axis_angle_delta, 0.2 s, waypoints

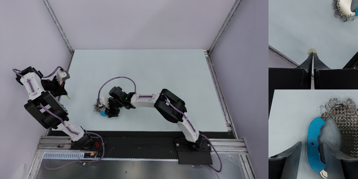R 193 202 25, -16 75 -64, 98 19 -1, 45. L 267 449 165, 37 -49 -79, -79 -62 2, 2. Camera -171 14 939, 51 2 -86, 2 -100 -2

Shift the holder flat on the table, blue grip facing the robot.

right position: 0.0 0.4 -0.6; rotation: 0.83 -0.56 -0.04 1.1; gripper: 4.6
left position: 0.0 0.0 0.0; gripper: 0.0
